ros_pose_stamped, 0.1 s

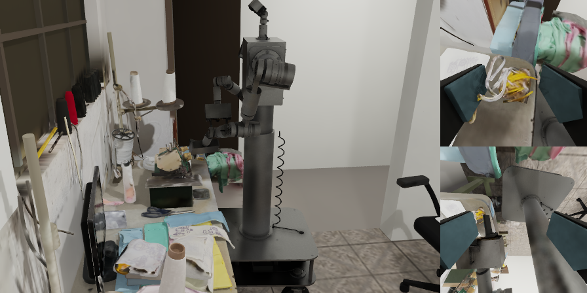R 221 -255 156, -5 34 -94, -99 -14 0, 81. L 328 -138 40, 23 -68 -70, -95 -31 0, 60. Base. Camera 241 1916 841, -1 -94 -34, -100 1 0
right_pose: {position: {x: 0.2209, y: -0.2546, z: 0.1555}, orientation: {x: -0.743, y: 0.646, z: 0.133, w: 0.114}}
right_gripper: {position: 0.0813}
left_pose: {position: {x: 0.3281, y: -0.1377, z: 0.0402}, orientation: {x: 0.747, y: -0.541, z: 0.314, w: 0.225}}
left_gripper: {position: 0.0595}
base: {forward: 0.0000, left: 0.0000, turn_left: 0.000}

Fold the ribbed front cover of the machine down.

right_gripper: {position: 0.0816}
left_pose: {position: {x: 0.3225, y: -0.1248, z: 0.0633}, orientation: {x: 0.745, y: -0.545, z: 0.314, w: 0.223}}
left_gripper: {position: 0.0602}
